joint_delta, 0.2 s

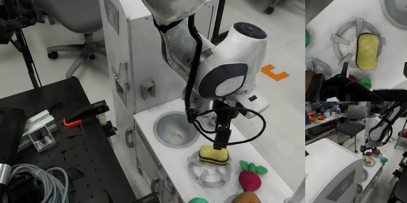R joints 3 62 1 -92 -1 153 41, 637 51 131, -2 1 -100, 58 81 0, 87. Camera 268 -319 770, 29 64 -71, 91 -41 0

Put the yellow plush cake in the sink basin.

R506534489541500502515500
